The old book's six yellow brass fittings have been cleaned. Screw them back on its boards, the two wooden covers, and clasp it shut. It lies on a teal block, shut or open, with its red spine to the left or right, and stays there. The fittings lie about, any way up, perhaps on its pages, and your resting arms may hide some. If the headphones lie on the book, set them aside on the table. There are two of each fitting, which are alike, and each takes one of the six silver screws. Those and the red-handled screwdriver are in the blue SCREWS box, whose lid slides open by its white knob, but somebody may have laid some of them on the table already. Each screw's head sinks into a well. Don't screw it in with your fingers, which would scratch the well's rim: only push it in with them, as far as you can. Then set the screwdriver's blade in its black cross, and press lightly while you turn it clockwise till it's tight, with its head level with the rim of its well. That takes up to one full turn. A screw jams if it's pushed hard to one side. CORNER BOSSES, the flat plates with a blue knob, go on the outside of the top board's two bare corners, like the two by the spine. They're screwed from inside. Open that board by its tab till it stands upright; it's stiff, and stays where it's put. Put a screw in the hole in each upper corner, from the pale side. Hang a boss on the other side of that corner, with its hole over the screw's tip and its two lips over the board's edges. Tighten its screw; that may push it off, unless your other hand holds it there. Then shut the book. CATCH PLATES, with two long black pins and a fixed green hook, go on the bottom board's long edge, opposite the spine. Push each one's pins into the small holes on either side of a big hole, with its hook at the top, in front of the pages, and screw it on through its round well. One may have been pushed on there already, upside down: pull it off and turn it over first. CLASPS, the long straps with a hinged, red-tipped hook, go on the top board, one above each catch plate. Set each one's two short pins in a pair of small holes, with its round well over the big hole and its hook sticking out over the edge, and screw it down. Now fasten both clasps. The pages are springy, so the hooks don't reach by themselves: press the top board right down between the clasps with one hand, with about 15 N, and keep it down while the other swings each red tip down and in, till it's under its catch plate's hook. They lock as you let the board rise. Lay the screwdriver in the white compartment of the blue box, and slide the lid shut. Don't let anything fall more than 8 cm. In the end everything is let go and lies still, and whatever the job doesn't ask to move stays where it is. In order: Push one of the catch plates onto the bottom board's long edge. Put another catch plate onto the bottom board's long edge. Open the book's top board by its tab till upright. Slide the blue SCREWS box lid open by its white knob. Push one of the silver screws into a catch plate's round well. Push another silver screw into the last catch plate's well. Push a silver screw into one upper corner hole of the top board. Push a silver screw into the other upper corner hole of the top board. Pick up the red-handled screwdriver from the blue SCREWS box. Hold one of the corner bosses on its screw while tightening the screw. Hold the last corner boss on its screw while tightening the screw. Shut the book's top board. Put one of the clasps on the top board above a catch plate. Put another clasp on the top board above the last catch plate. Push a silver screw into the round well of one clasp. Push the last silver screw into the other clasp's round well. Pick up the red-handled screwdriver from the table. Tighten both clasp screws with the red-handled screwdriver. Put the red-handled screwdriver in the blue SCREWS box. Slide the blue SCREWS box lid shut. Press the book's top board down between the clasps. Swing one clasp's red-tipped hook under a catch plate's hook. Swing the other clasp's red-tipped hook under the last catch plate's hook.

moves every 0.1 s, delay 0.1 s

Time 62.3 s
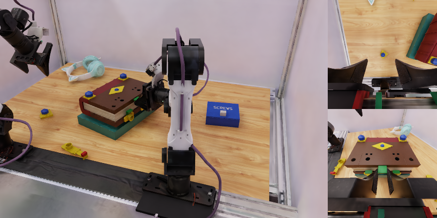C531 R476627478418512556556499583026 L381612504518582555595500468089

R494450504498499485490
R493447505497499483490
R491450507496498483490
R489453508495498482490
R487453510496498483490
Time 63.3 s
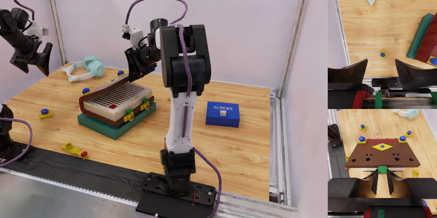C531 R471606481431556547556499583026 L381612504518582555595500468089

R473446516509497505490
R469443519510496507490
R465442521511496508490
R462442523511497509490
R460446524510497510490
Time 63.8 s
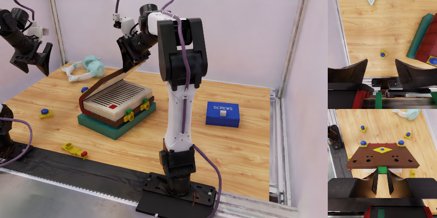C531 R466598485435561545556499583026 L381612504518582555595500468089

R458450526510497510490
R456454526510497509490
R456458527509497509490
R456464527508497508490
R456469527507498508490
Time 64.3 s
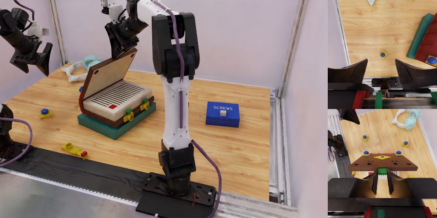C531 R455588492434560546556499583026 L381612504518582555595500468089

R456475527507498507490
R458479526506498507490
R466484521505498506490
R471488517505498505490
R475491514504498505490
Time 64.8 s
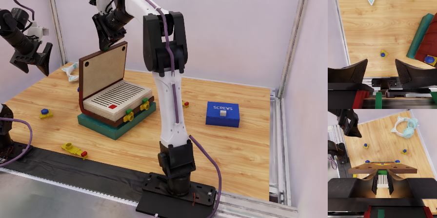C531 R445584499433558546556499583026 L381612504518582555595500468089

R476492514504498504490
R475493514504498504490
R477494513504498504490
R480495512504498504490
R481495512504498504490
